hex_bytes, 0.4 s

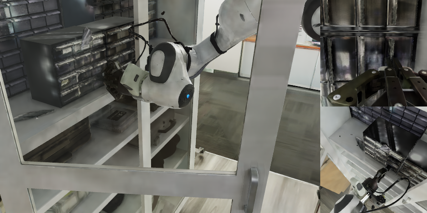R -197 368 936, -78 8 62, 6 100 -5, 7. Camera 412, 0 45 89, 100 0 0

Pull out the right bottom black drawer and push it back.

800800800800800800C4D
